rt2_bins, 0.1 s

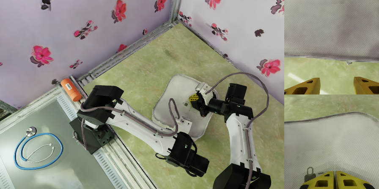R 391 111 101, -21 81 -55, 97 24 -3, 0. L 223 37 112, 46 25 -85, 48 -88 0, 36. Camera 30 2 837, 25 32 -91, 78 -62 0

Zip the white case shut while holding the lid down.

0 128 128 128 128 128 128 255 128 128 128 128 128 128 157
